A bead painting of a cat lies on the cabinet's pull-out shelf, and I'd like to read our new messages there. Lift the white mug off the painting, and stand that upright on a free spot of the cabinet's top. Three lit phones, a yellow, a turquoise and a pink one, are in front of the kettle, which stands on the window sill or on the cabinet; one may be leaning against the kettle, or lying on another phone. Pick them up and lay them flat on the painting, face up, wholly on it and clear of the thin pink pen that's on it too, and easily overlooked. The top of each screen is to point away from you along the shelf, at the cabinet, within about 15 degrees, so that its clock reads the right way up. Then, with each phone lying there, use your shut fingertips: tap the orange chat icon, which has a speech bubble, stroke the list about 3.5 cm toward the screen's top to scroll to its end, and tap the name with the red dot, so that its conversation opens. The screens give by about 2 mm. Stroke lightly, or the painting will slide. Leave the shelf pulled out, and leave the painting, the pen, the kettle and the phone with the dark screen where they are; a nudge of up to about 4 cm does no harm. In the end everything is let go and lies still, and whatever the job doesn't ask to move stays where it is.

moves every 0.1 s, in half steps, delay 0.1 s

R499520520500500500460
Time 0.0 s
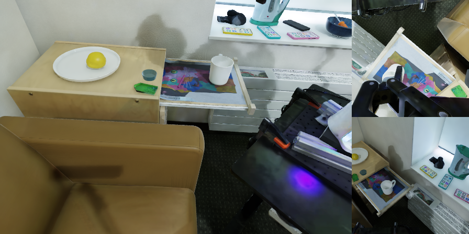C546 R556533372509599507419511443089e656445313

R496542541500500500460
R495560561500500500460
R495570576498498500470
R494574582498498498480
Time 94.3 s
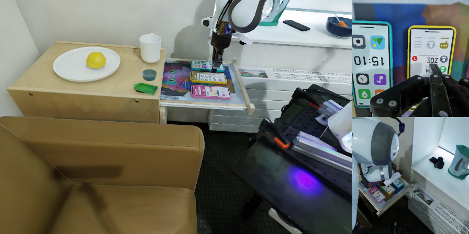C546 R550623438501600497494497400000e604466398

R501552508
R499548508
R497534507
R500500500500500500500
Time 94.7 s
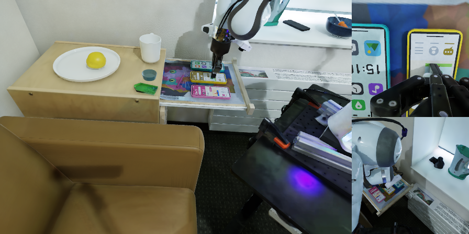C546 R551628438500600497494497400000e603470401

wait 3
R500492500502502498500
R500484500
R500470500
R498458500
R487452522502504498500
R480450540501504496500
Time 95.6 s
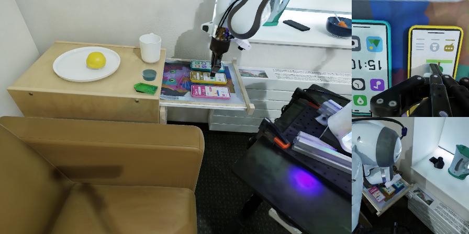C546 R549627439499600498494498400000e603469400

R471458559499506494500
R462468571497506494500
R463480562497504494500
R459496565495502497500
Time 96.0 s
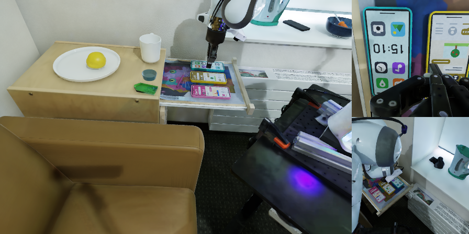C546 R545621448499600500492500400000e603468400

R456512568493500497500
R460516557493500497500
R463526550493498497500
R466534542493498497500
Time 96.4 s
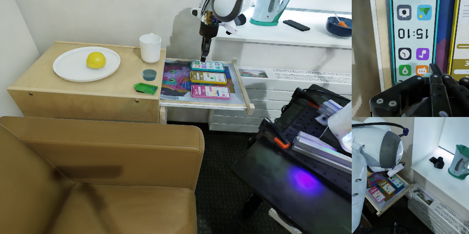C546 R539620457499600500490500400000e602473403

R476538526493498497500
R482542513493498497500
R488542502493498497500
R491540497495496495500
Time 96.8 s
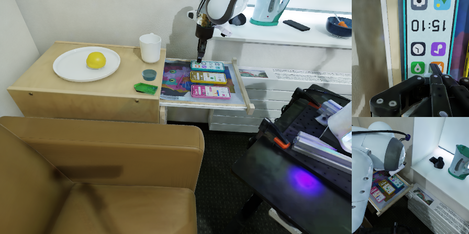C546 R536625462499600500490499401000e600479406

R493532497495496495500
R496526499497496496500
R498520500
R500526498
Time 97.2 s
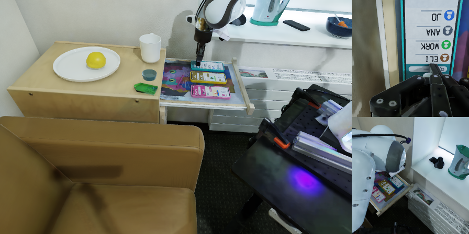C546 R536629462499600498490498401000e600482408

R500526500
R500526500
R500526500
R500526500
R500526500
R500526500
R500504500
R500484500
R512474502
R529464502497496494500
R559468501497498494500
R587476499497498494500
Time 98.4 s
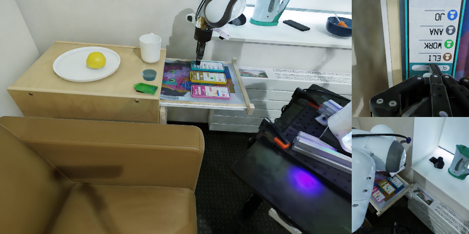C546 R536628463499600499490499400000e600482408

R577482490495498495500
R585486489497496496500
R587488489
R567500488
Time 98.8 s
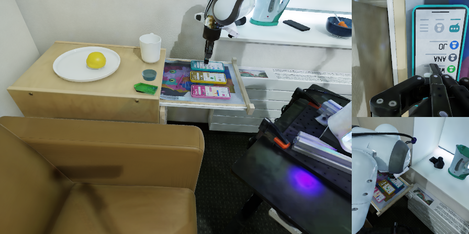C546 R547627465500600498490498401000e605479408

R547512487
R523522488
R508528489
R508526489
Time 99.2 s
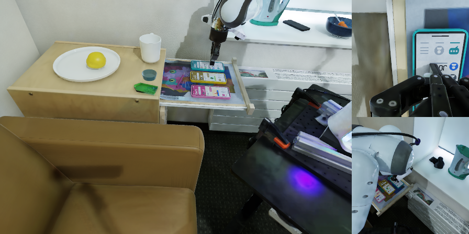C546 R553629464499600498490498401000e607478409

R508526489
R510526488
R510526488
R512526488
R513526490
R500526490
R489526492
R478526491
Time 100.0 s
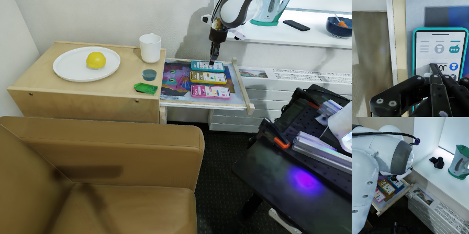C546 R552629464499600498490498401000e607479409

R471526492
R467526493
R467526495
R467526495497502494500
